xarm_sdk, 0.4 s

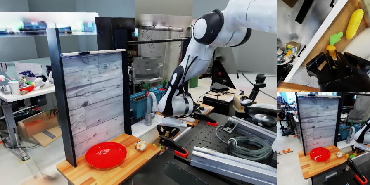R 572 -222 39, 14 2 -99, 75 66 12, 25. Camera 34 590 635, 65 -70 -30, -73 -68 0
arm.set_servo_cartesian([571.8, -221.7, 39.3, 173.2, 4.4, 130.7])
arm.set_gripper_position(245)

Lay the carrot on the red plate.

arm.set_servo_cartesian([574.8, -223.0, 77.2, 173.4, 5.5, 130.6])
arm.set_gripper_position(1)
